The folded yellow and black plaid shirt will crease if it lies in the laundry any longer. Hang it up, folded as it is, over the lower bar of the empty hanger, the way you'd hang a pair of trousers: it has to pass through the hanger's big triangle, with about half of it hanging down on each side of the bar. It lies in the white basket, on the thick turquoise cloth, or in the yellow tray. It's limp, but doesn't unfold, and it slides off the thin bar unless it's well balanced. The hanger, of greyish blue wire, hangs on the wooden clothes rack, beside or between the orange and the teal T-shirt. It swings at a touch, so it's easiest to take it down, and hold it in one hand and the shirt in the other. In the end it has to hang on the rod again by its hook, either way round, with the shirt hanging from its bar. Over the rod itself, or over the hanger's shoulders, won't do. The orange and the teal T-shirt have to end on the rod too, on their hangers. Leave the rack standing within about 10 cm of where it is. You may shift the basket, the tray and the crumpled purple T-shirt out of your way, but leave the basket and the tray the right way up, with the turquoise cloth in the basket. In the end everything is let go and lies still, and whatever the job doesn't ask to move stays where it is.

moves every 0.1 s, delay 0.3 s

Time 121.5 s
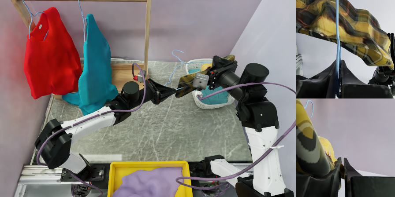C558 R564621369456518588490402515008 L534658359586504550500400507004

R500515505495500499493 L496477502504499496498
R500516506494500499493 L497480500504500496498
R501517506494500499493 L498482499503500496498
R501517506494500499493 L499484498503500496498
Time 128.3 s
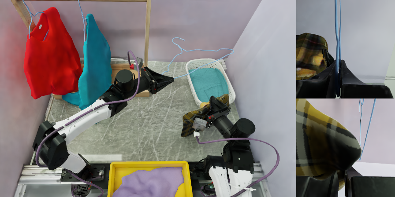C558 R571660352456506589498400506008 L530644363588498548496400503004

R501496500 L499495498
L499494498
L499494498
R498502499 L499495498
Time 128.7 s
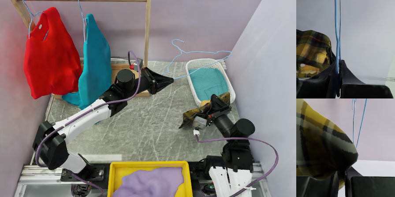C558 R571657352457502590498400502008 L530645363588500548498400504004

R498503499 L500497499
R498503500
R498503500
R499502500
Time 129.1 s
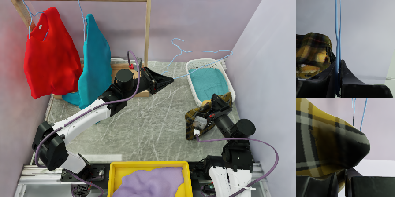C558 R572657352457502590498400501008 L530644362588499548497400503004

hold
hold
hold
hold
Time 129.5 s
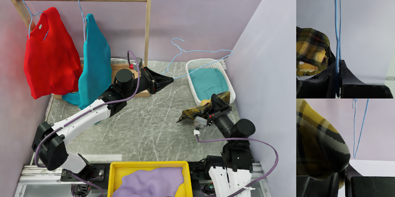C558 R571658352456502590498400501008 L530644362588499548497400503004

hold
hold
hold
hold
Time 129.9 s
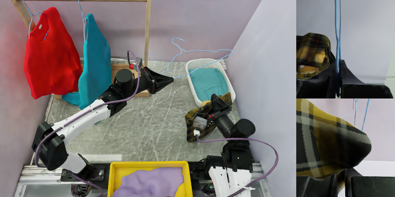C558 R571658352456502590498400501008 L530644362588498548497400503004

hold
hold
hold
hold
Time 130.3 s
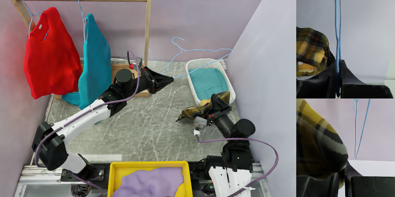C558 R571658352456502590498400501008 L530643362588498548496400503004

hold
hold
hold
hold
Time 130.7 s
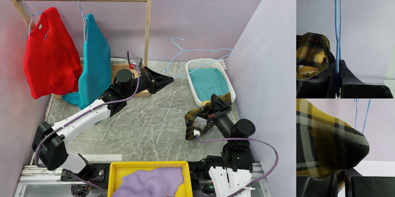C558 R571658352456502590498400501008 L530643362588498548496400503004

hold
hold
hold
hold
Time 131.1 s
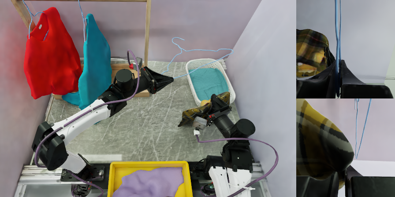C558 R571658352456502590498400502008 L530643362588498548496400503004

hold
hold
hold
hold
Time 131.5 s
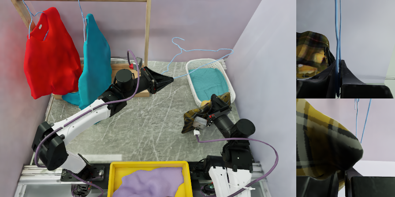C558 R571658352456502590498400502008 L530643362588498548496400503004

hold
hold
hold
hold
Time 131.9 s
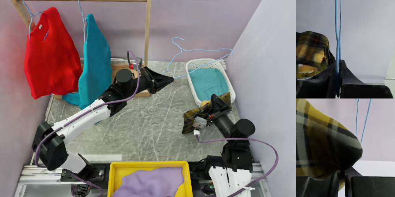C558 R571658352456502590498400502008 L530643362588498548496400503004

hold
hold
hold
hold
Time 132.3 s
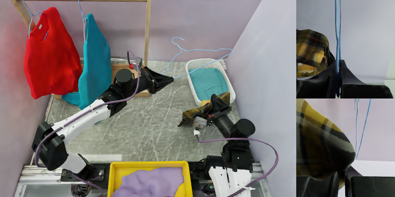C558 R571658352456502590498400502008 L530643362588498548496400503004

hold
hold
hold
hold
